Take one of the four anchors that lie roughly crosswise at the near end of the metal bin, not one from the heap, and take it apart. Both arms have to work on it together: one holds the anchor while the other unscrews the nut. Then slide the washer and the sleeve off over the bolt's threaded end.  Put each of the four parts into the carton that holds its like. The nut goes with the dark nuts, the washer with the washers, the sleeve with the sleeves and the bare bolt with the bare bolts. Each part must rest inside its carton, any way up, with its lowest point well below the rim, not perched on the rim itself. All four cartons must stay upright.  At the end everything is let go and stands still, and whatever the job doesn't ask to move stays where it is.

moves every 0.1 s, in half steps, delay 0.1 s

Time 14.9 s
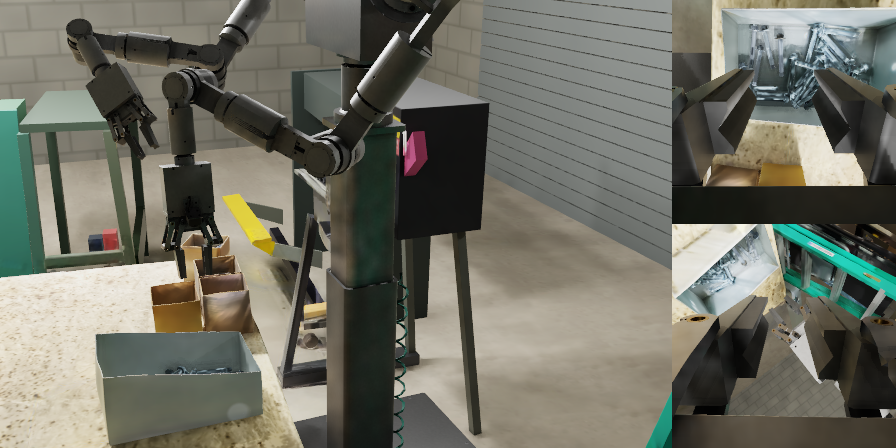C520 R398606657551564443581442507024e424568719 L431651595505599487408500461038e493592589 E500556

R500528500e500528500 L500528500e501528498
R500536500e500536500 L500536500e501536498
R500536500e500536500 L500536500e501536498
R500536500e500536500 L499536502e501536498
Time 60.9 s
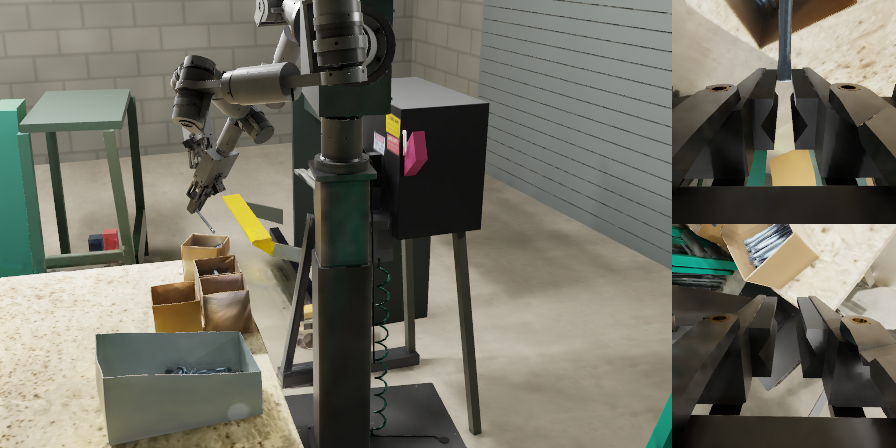C520 R404666795519581445433551553012e449618875 L401673753455583532442500419009e428568658 E500556

L503560505
L508564501e533626471
L509564497e521594485
Re475550506 L506550499
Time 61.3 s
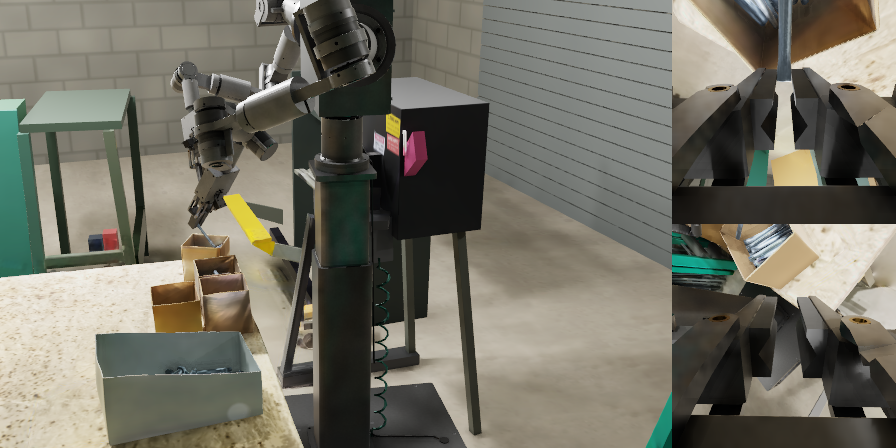C520 R404666795520581445433552553012e449619875 L402685754455583533441500419009e433586654 E500556

R500504500e481542505 L500538502
Re476540508 L500528500
R500496502 L500520500
R502490500 L498512500
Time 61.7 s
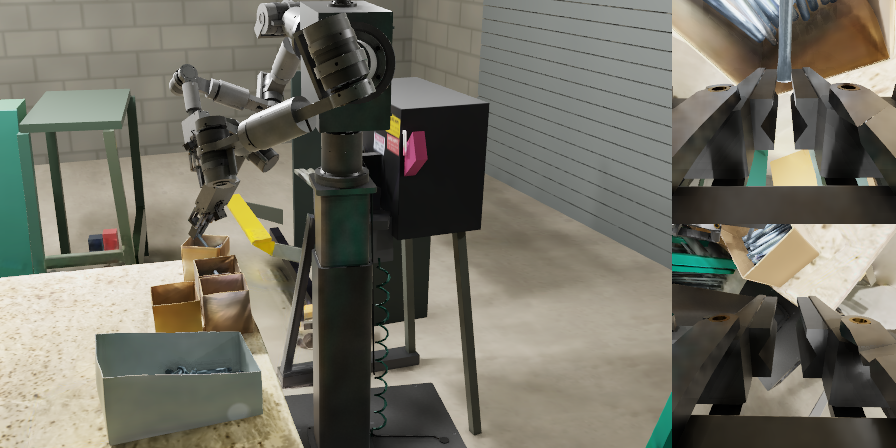C520 R404668795520581445433552553012e446626876 L401691754455583532441499419009e433595654 E500556

R502482500
R502484500
R500490500
R500494500
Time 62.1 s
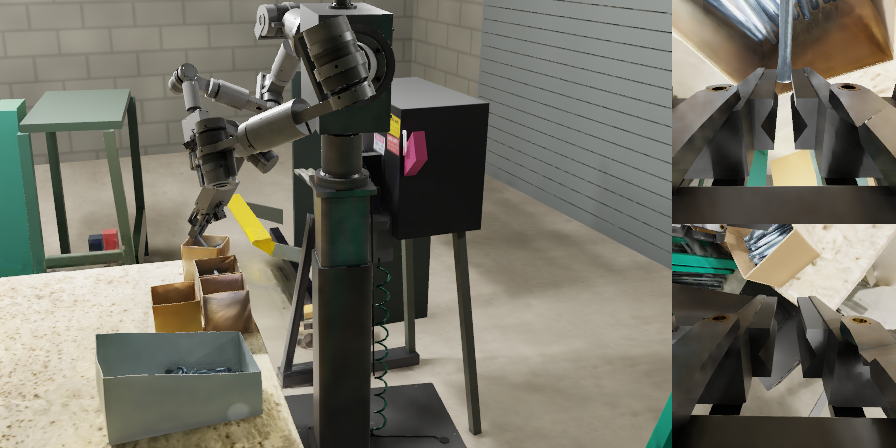C520 R404667795520581445433552553012e446627876 L401691754455583533441500419009e433596654 E500556

hold
hold
hold
L500502500500500500514
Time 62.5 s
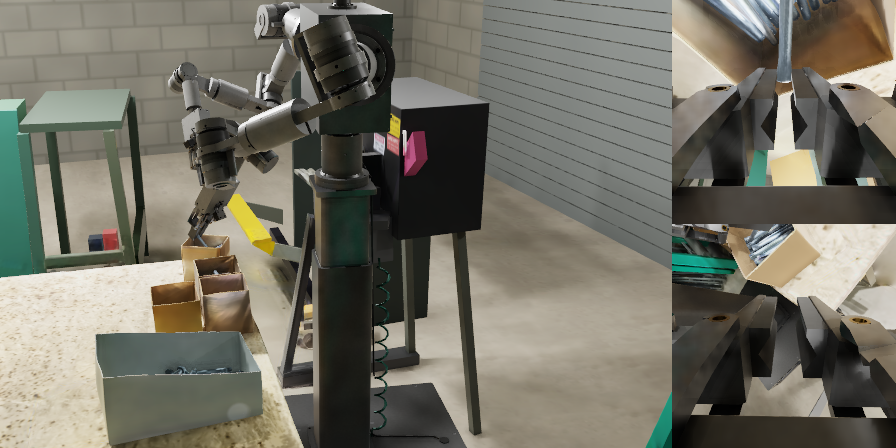C520 R404666795520581445433552553012e445627876 L401691754455583532442500419009e433596654 E500556

L500502500500500500509
L500502500500500500507
hold
hold
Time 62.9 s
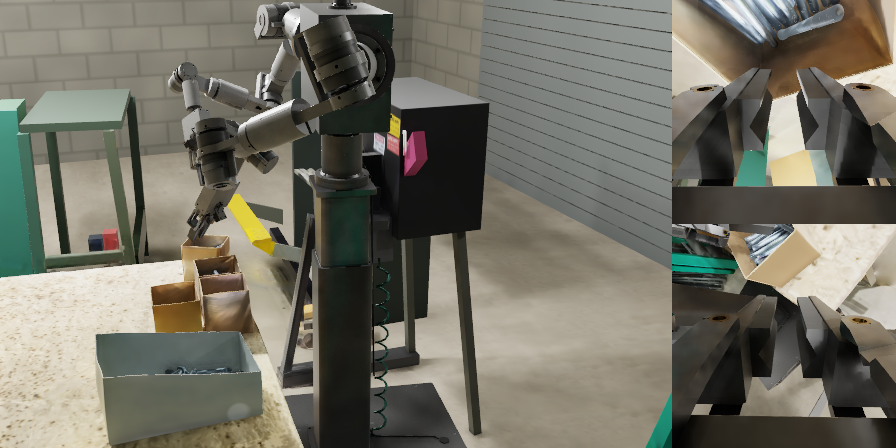C520 R404666795520581445433552553012e445627876 L401692754455583532442500419017e433596654 E500556

hold
L502488498
L505476495
L510456491
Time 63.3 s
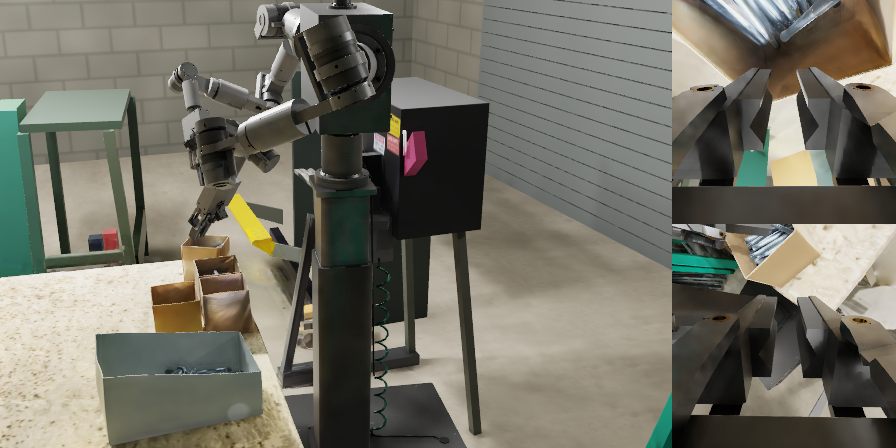C520 R404666795520581445433552553012e445627876 L403690754455583532441500419017e432595654 E500556

L514440488
L514434490
L514432488
L510450491
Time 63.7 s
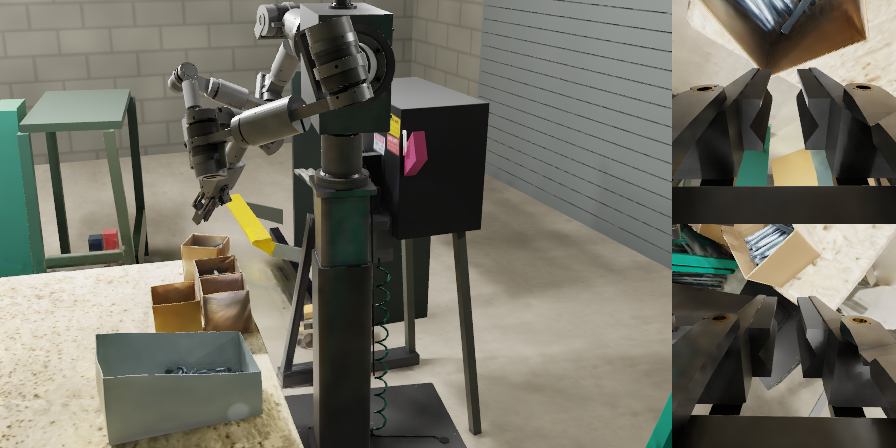C520 R404666795520581445433552553012e445627876 L406678752455583533441500419017e428590652 E500556

L503468494
L503484496
hold
hold
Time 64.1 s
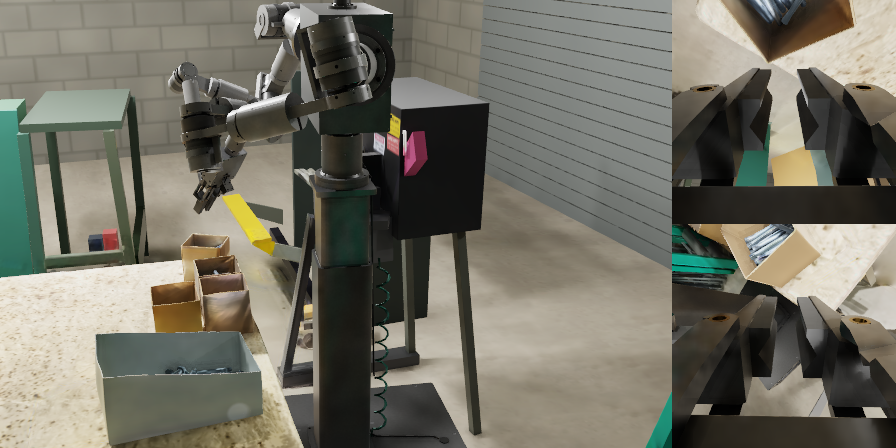C520 R404666795520581445433552553012e445627876 L407671751455583533441500419017e426586651 E500556

hold
hold
hold
hold
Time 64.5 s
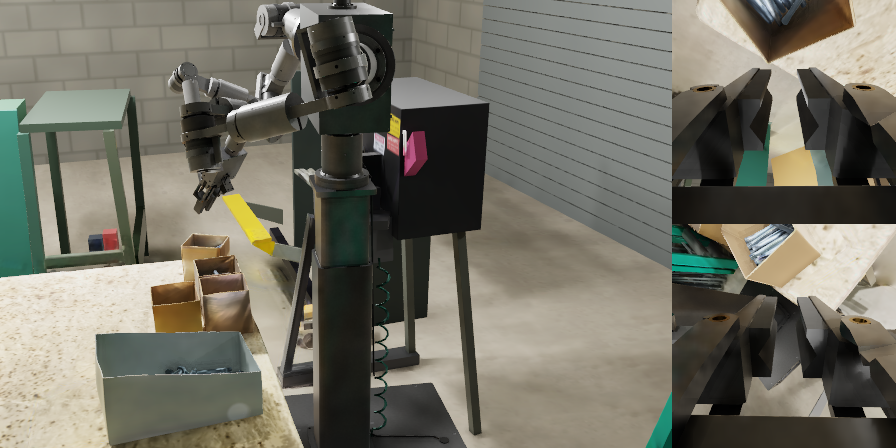C520 R404666795520581445433552553012e445627876 L407671751455583533441500419017e426586651 E500556

hold
hold
hold
hold
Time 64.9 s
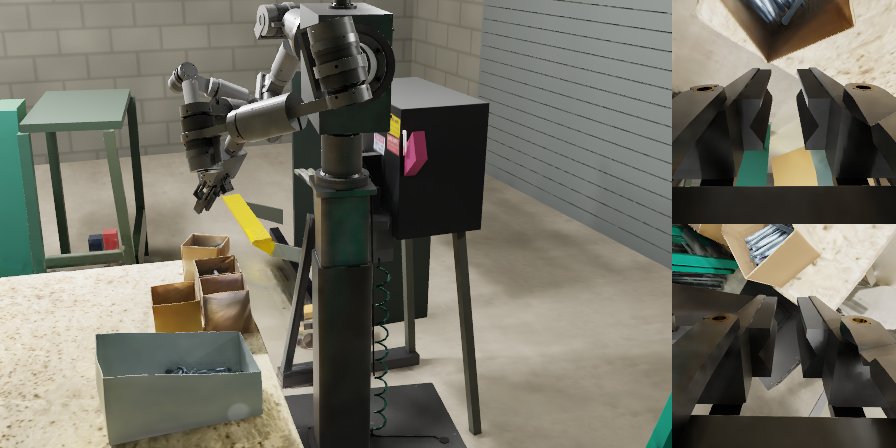C520 R404666795520581445433552553012e445627876 L407671751455583533441500419017e426586651 E500556

hold
hold
hold
hold
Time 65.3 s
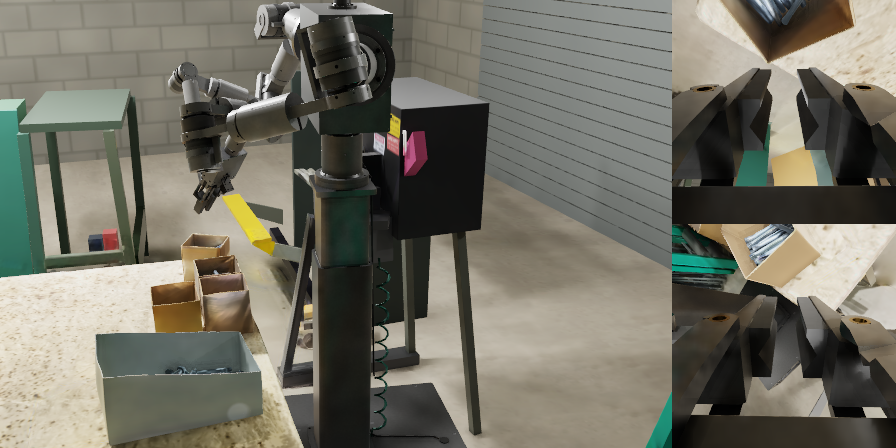C520 R404666795520581445433552553012e445627876 L407671751455583533441500419017e426586651 E500556

done
